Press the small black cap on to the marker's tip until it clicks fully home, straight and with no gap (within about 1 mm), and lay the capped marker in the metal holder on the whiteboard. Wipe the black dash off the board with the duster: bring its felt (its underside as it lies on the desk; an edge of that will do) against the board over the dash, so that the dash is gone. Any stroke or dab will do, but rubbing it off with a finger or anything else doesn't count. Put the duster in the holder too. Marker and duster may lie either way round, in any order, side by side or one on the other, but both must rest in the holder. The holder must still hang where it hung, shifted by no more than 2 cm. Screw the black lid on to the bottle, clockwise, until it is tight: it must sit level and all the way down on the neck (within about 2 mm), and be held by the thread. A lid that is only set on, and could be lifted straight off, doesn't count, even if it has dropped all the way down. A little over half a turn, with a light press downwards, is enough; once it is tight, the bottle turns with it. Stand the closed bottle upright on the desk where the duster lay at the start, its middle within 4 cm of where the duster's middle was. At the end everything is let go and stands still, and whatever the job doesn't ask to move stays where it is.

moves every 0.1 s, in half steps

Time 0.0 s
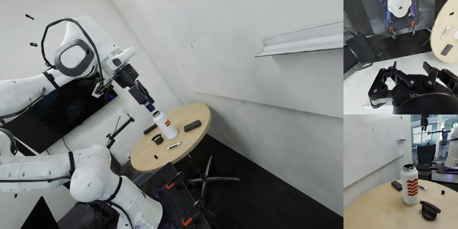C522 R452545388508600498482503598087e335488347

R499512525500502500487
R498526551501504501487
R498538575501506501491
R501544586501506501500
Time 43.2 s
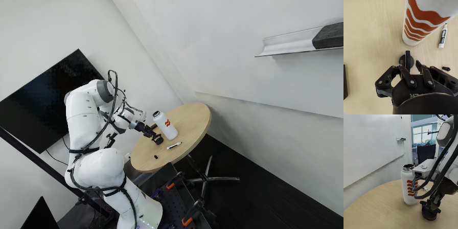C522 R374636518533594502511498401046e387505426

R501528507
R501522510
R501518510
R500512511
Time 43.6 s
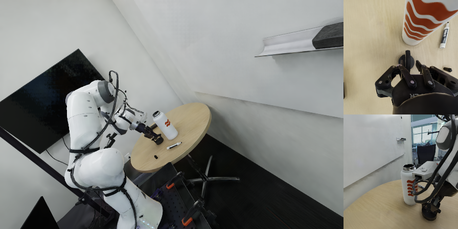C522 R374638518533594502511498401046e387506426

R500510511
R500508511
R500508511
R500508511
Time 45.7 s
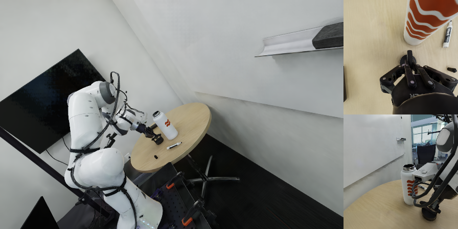C522 R374639520534594504510500401017e387508428

R500498497500500500483
R500498497500500500484
R500498497500500500484
R500498497
R500498497
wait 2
R501476499
R500454500
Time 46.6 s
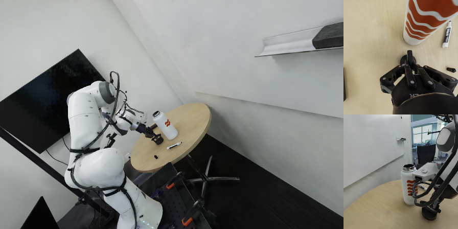C522 R374638520534594504510500401017e386507427

R500424500
R500402497
R499376490496496501490
R499360487494494503490
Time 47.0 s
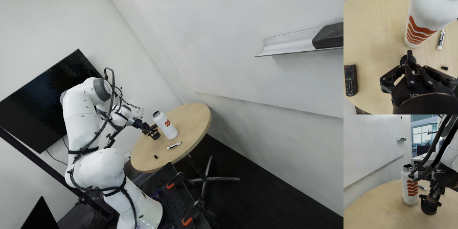C522 R374625521535594506511502401017e386501422

R498358486494494503490
R499364484494494503490
R501364483493494501490
R502362485493492501490
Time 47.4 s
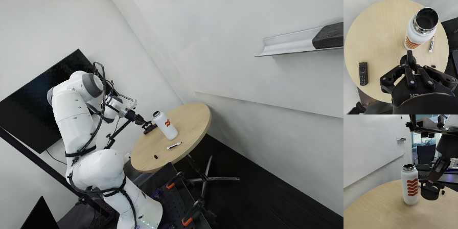C522 R374604521535593507513502401017e385492413

R511358485494492503490
R516354488494492503490
R533358489494492503490
R544364489494490505490
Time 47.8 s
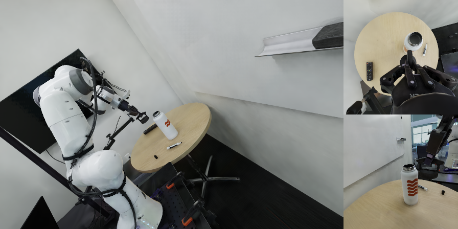C522 R378583520536593508516502401017e384485404

R557398488494490505490
R566430488494492505490
R571466489494492505490
R570492487494494505490
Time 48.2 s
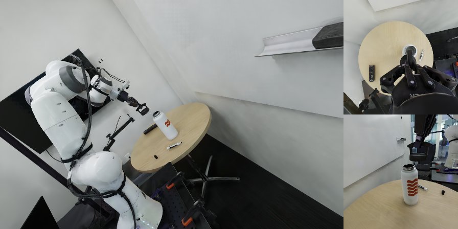C522 R390572518536593508519501402017e384482398

R547504489494494505490
R538508494497494506490
R531508498498494507490
R531506498500494506490
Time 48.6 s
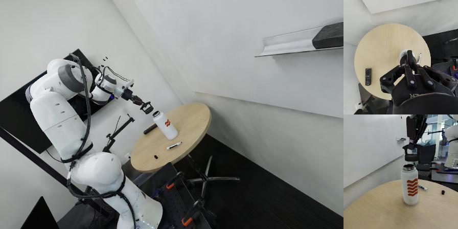C522 R398573517536593506519499402017e386481396

R530504500501494507490
R518500502501494507490
R511502503501494507490
R506504503500494506490
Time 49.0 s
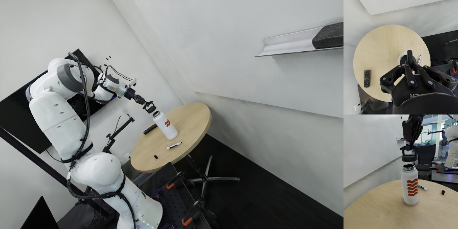C522 R402574516536593507520499402017e387481396

R504508504500496506490
R504510504500496506490
R507512507501496507490
R510512507503494506490
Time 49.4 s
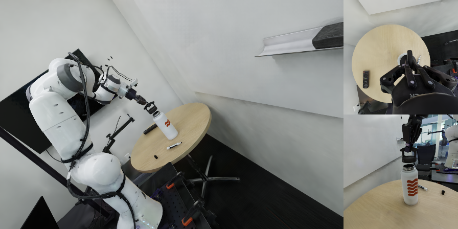C522 R404576515536593507520499402017e387481396

R505508509501494504490
R502504509501496504490
R498500510501496504490
R497498511501496504490
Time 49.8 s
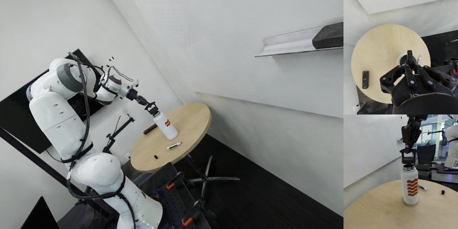C522 R405577515535593507521499402017e388481396

R497498511501496504490
R497498511501496504490
R498498510
R498498507
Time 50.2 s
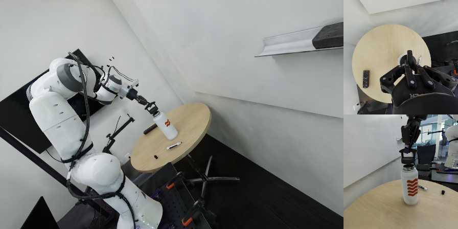C522 R405577516535594508522500402017e388481396

R497498506
R496498504
R496498504
R497498503
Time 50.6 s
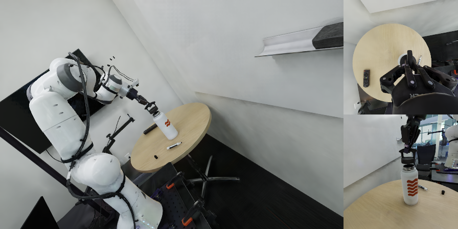C522 R404577516534594508522500403017e388481396

hold
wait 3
R499512501
R499522501
R499530501
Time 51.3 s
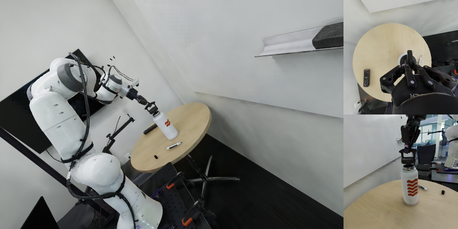C522 R404578516533594508522500403017e388481396

R500532500
R501532501
R501528501
R503528500
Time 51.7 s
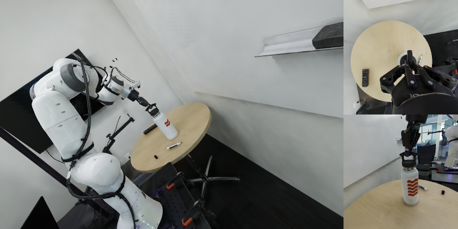C522 R404581516532595507523499403017e389482397

R504528499
R506524500
R506518500
R506514500503502494490
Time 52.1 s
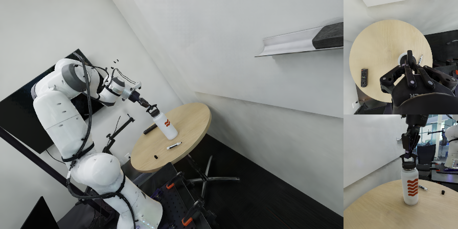C522 R404583516532595507524499403017e389482398

R506512500
R504512499
R504512499
R504512499
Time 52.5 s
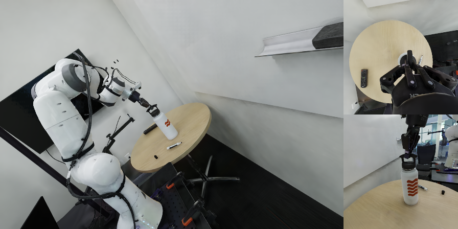C522 R404583517532594507524499403017e389483398

R501510499
R500510497
R500510497
R502510496
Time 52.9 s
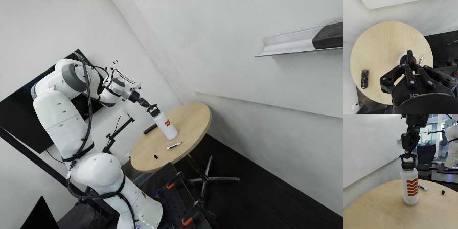C522 R404583517534594508523500403017e389483398

R502510496
R502510496
R502510496
R502510496500500500516
R502510496500500500516
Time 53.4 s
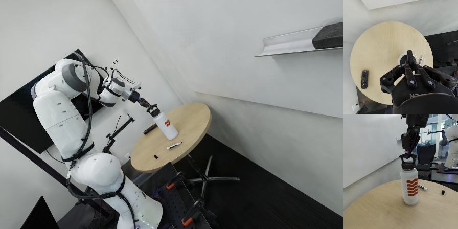C522 R404583517534594508523500403021e389483398

R502510496500500500516
R503504497500500500506
R504496502
R506492503
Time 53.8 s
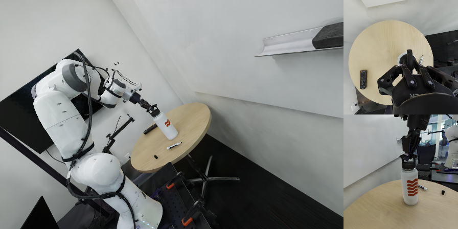C522 R404585516533594508523500403032e389483398

R503492503
R501492501
R501492501
R501492501
R500494500
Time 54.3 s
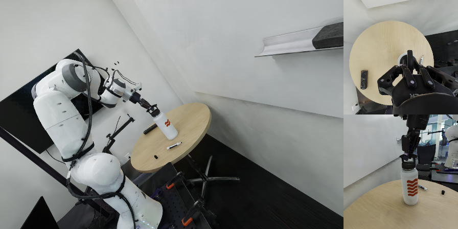C522 R404585517533594508523500403032e389483398

R500494500498500507500
R499496499495500513500
R497496497492500527500
R496496496490500536500
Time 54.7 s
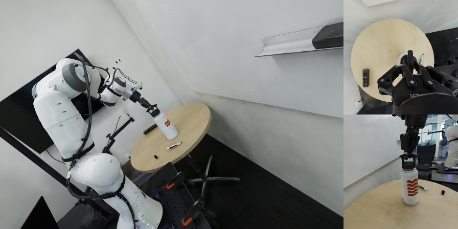C522 R404584517527596507522501402032e390483398

R496496496488498543500
R492498497485498546500
R487500498486496540500
R482502501487496536500
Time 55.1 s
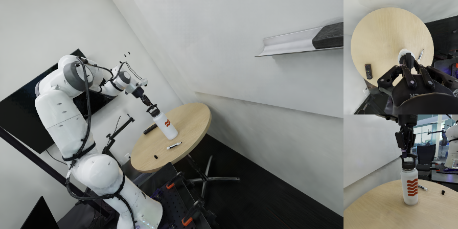C522 R406582516510599504520502402032e393483398

R479506503491496525500
R479508503492496518500
R479506501494496514500
R479506498494496511500
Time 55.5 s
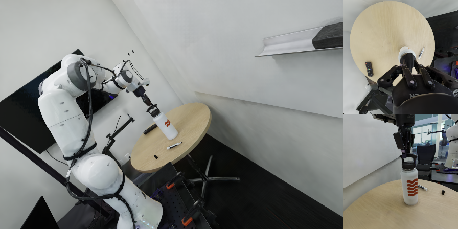C522 R405583517504600503520502402032e395484400

R483504497494496511500
R483504497495496510500
R489504500495496507500
R494502500497498506500
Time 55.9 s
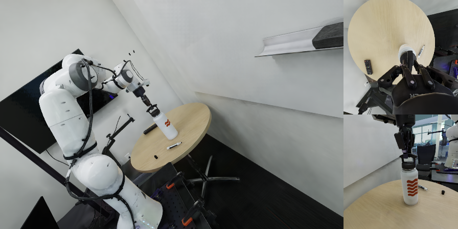C522 R403583516501600501522500402032e396485400

R497502500
hold
hold
hold
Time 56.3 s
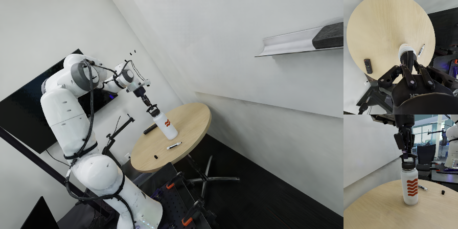C522 R403583517499600500522500403032e397485401

hold
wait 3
R501500499500500497468
R501500499500500497468
R501500499500500497472
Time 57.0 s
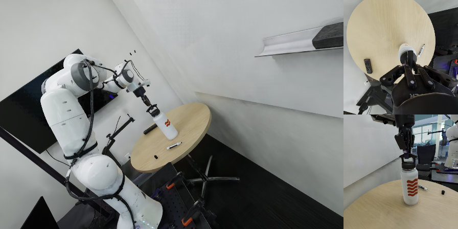C522 R403583517499600500522500403018e396485401

R501500499500500497482
R501500499501500499483
R501500499501500499483
R501500499501500499483
R501500499
R501500499
R501500499
R501500499
R501502499
R500506500
R500510500
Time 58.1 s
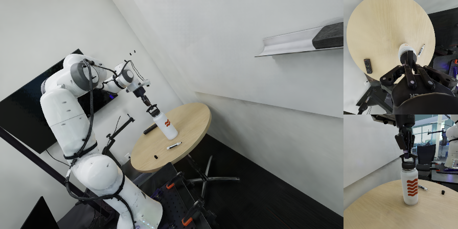C522 R403583516499600500522500403017e396485401

R500514500
R500514500500546500490
R500514500500592500490
R500514500500626500490
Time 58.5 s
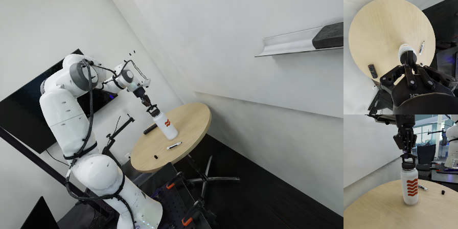C522 R403583516500600500497500400017e396485400

R500512500499642501490
R500512500500650503490
R500514500500652503490
R499510501500654503490
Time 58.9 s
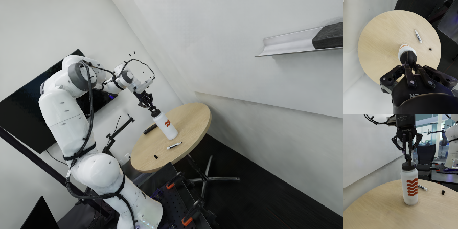C522 R403584516501600500430500429017e394485401

R499506501501654501490
R497502503501654501490
R499500501501656501490
R499500501501656501490
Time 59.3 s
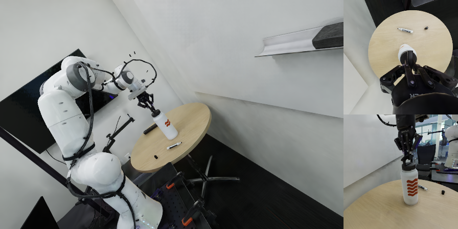C522 R403585516501600500400501500017e392485401

R500500503501656501490
R497500503501656501490
R497500503501654501490
R497500503500654503490
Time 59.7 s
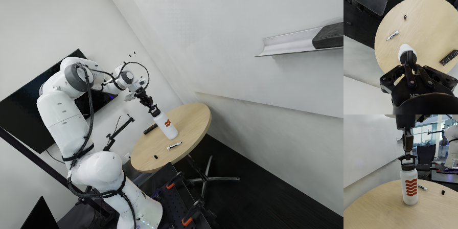C522 R404585516501600500430501571017e391485402

R497500503500654503490
R496500501501656504490
R494500503500656503490
R493500501500610503490
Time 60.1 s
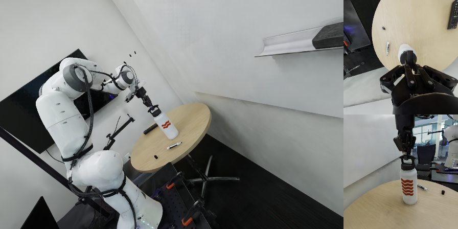C522 R404585516501600500499500600017e390485402

R491500502500564503490
R491500502500530503490
R493500501500516503490
R493500501500510503490
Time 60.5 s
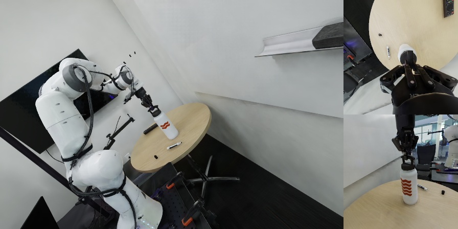C522 R404585516501600500516500599017e389485402

R493500501500508503490
R493500501
R496500501
R496500501
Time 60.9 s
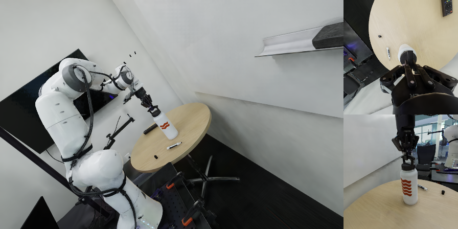C522 R404585517500600500519500598017e389485402

hold
hold
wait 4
R503484500
R503466500
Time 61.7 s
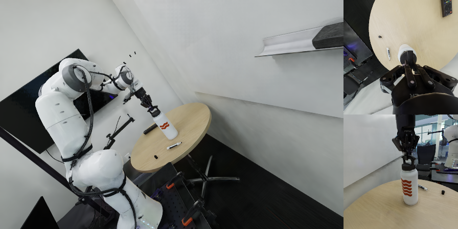C522 R403585517500600500520500598017e389484402

R513442496
R524420494
R547422486
R567432481
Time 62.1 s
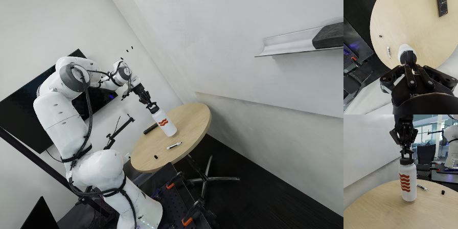C522 R406577516500600500521499598017e389484400

R584454479
R591470478
R593482480497494503490
R590488479497494503490
